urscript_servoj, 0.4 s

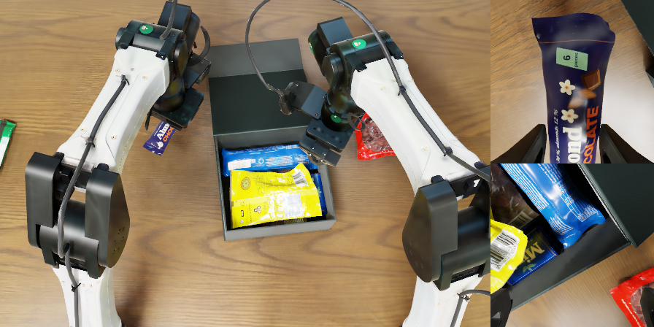R joints 19 117 100 -76 -4 -42, 360 -119 112, -6 5 -100, 86 -50 -8, 85. L joints -16 120 104 -72 -4 13, 407 155 109, 7 7 -100, -46 -89 -9, 35. Camera 32 27 901, 34 0 -94, 0 -100 0
servoj([0.3242, 2.0429, 1.7478, -1.3223, -0.0731, -0.7248]) # right
rq_move(14) # right
servoj([-0.2757, 2.0892, 1.8178, -1.2543, -0.0730, 0.2209]) # left
rq_move(156) # left

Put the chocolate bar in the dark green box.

servoj([0.0131, 2.2857, 2.1272, -1.4574, -0.1854, -0.2906]) # right
rq_move(13) # right
servoj([-0.6219, 2.0160, 1.7869, -1.2186, -0.1678, 0.5498]) # left
rq_move(159) # left
